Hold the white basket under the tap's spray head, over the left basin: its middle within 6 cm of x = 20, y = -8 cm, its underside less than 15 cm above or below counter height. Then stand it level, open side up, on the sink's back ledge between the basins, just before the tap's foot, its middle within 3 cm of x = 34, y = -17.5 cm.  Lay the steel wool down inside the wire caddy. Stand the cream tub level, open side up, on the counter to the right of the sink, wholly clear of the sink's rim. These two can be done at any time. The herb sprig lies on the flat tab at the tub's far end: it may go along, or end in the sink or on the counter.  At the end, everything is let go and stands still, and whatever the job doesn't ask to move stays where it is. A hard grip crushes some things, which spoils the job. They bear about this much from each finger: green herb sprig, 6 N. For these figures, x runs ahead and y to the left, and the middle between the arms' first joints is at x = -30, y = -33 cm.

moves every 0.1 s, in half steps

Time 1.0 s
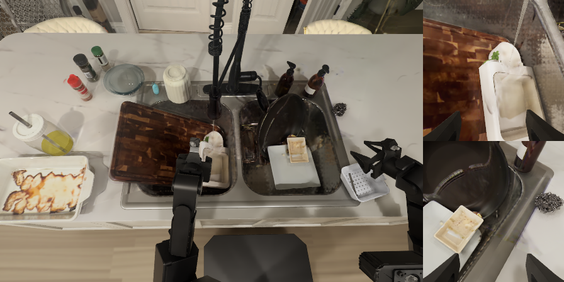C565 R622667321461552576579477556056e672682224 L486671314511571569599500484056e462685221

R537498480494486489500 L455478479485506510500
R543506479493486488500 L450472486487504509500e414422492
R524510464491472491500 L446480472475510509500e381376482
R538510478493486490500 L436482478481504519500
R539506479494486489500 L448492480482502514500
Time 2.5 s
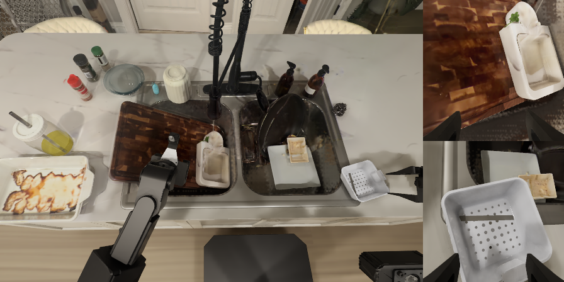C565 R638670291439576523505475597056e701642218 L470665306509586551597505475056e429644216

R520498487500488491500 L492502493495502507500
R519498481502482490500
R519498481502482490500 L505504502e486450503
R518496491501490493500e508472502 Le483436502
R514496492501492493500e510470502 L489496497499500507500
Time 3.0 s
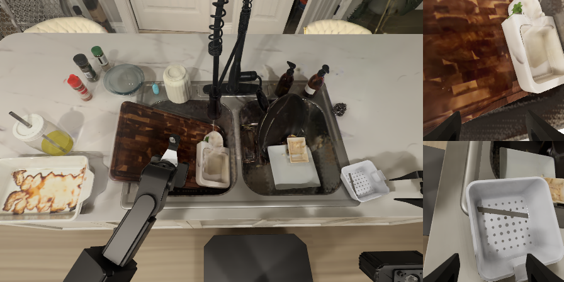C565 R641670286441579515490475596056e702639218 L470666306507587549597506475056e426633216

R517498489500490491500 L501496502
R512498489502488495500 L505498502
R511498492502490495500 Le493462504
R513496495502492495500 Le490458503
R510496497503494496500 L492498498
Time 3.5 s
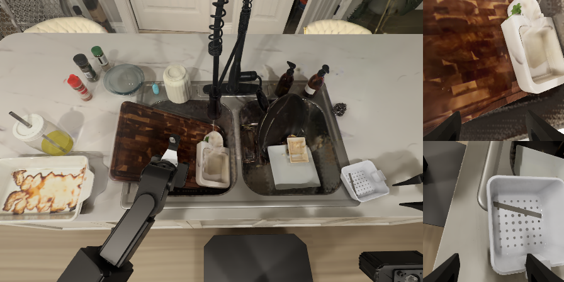C565 R643671282443582509479476595056e702637218 L470665306508587549597506475056e425629216

R508496502 L499498503
R506496503e504484500
R506496503e504484500
R507492501
R503494501
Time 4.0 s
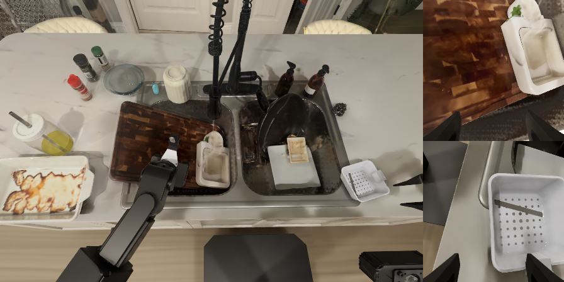C565 R643671282443582508479476595056e703635218 L470666306508586550597505475056e425628216

R503498501
R503498501
R503498501
hold
hold
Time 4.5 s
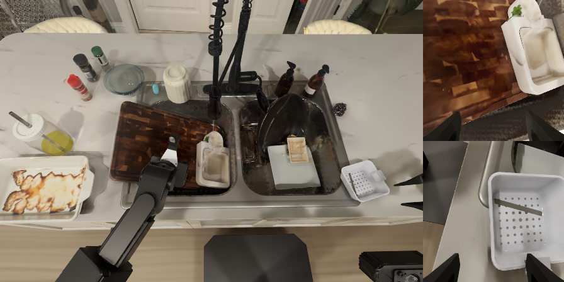C565 R643670283443582509479475595056e703635218 L470665306508586550597505475056e425628216

hold
hold
R488518502500498500500
R477538503500496500500
R460548501499494503500
R454550499498494505500
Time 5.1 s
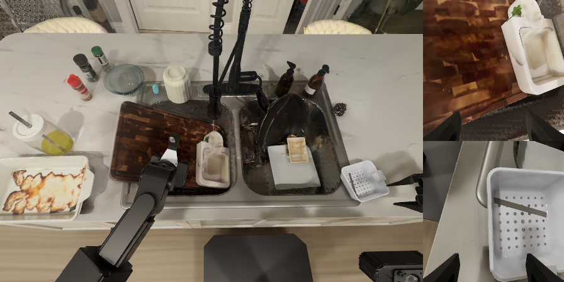C565 R641676284445583509477475594056e701640220 L470665306508586550597505475056e425628216

R461540498498494505500
R469530501498494505500e490522512
R472526499497494504500e495512512
R476518497
R479516500
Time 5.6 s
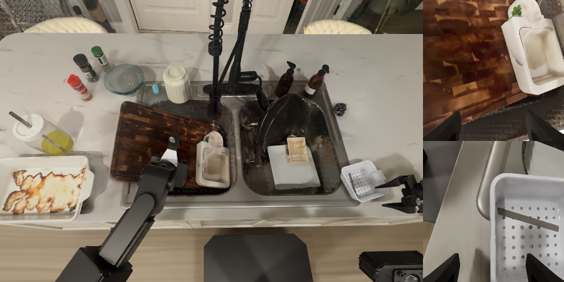C565 R637682284445583507475476594056e699645222 L470665306508586550597505475056e425628216

R477518499
R477520499e497506506
R478520498499496503500e499500507
R480514492498494501500
R490506498
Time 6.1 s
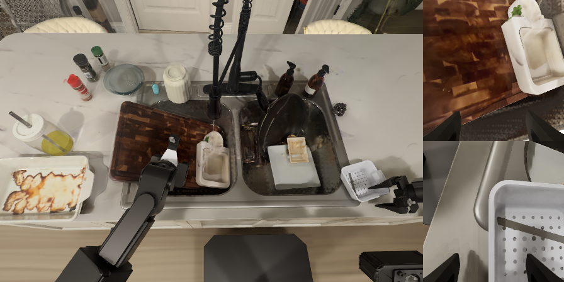C565 R634686284444583507474475593056e699646223 L470665306508586550597505475056e425628216

R492504498
R493504499
R493504499
R492504498
R495504498
R497502499
R496502500
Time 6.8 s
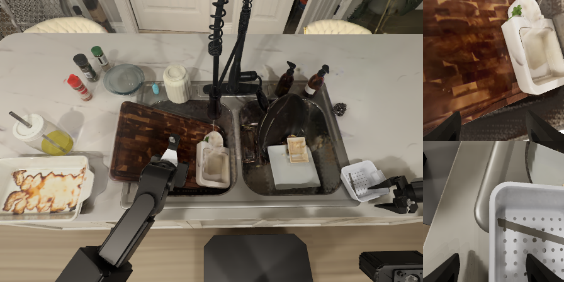C565 R634686284444583506473475593056e699646223 L470665306508586550597505475056e425628216

R496502500
hold
R498500501499500503460
R498500501501500502460
R501500502501500502460
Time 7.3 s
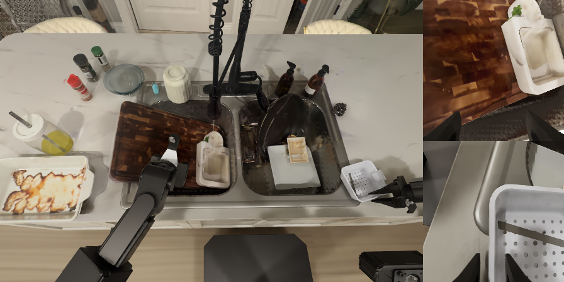C565 R633686284444582506473475593012e698647223 L470665306508586550597505475056e425628216

R500500500500500500480
hold
hold
R504500498
R499474498
R494450494
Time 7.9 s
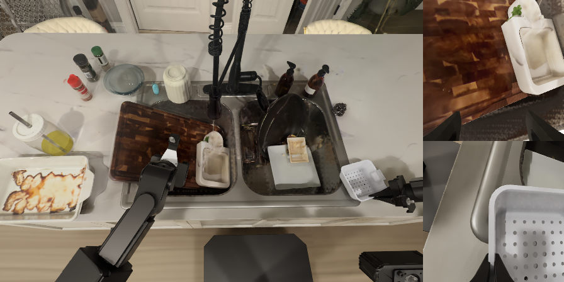C565 R631683284441581506475475594003e699645224 L470665306508586550597505475056e425628216

R503438494501498493498
R501436493502498495498e526398511
R498466492e514436506
R504490491502496495498
R499502494
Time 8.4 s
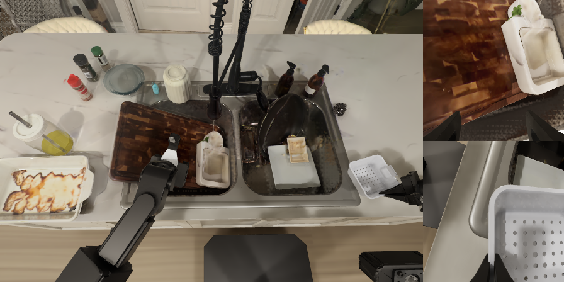C565 R632673284444582507474474593003e704629226 L470665306508586550597505475056e425628216

R497502495
R497502495
R497502495
R497502495
R498502496
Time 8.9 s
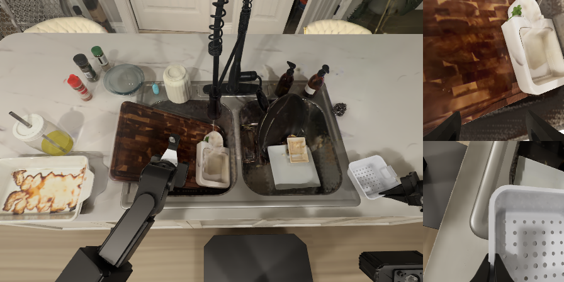C565 R631673283444582507474474593003e703629226 L470665306508586550597505475056e425628216

hold
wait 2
R476500506498504501498
R452500512500506500498
R432496516502504499498
R419494518502504504498
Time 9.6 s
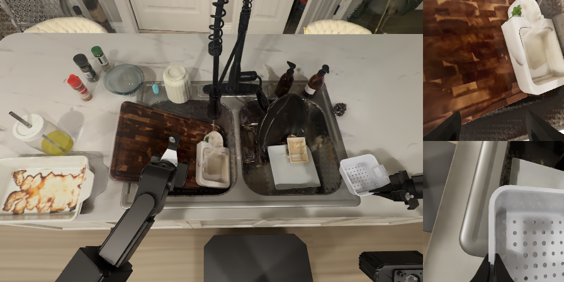C565 R623674286446583510480476595003e702631232 L470665306508586550597505475056e425628216

R424496515502502504498
R426496515500504504498
R424494518501506502498
R423494516501504502498
R422492515502502504498
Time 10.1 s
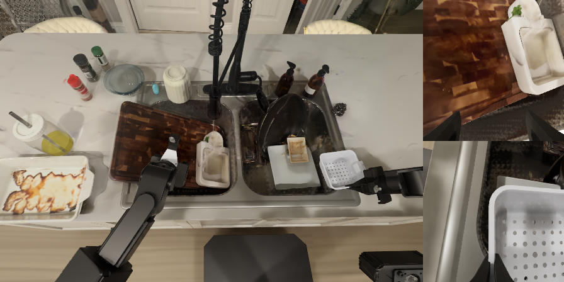C565 R606675290447583514487476596003e695642245 L470665306508586550597505475056e425628216

R423492516502504504498
R424490515502502504498
R422490515502502504498
R424492518502506504498
R423492516504504503498
